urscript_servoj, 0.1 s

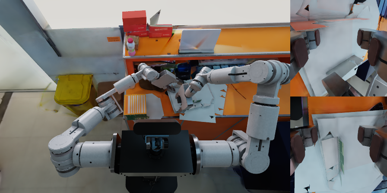R joints 37 86 111 98 -48 26 -48, 443 -218 68, 22 3 -98, 97 11 22, 101. L joints -145 -112 149 -48 -57 57 -60, 596 -235 61, 8 -66 -75, 7 -74 67, 100. Camera -125 28 1280, 47 2 -88, 0 -100 -2
servoj([0.6388, 1.4990, 1.9312, 1.7055, -0.8388, 0.4453, -0.8400]) # right
rq_move(1) # right
servoj([-2.5302, -1.9483, 2.6072, -0.8423, -0.9938, 1.0026, -1.0533]) # left
rq_move(5) # left

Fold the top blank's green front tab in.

servoj([0.6215, 1.5081, 1.9244, 1.7061, -0.8485, 0.4262, -0.8414]) # right
rq_move(2) # right
rq_move(0) # left
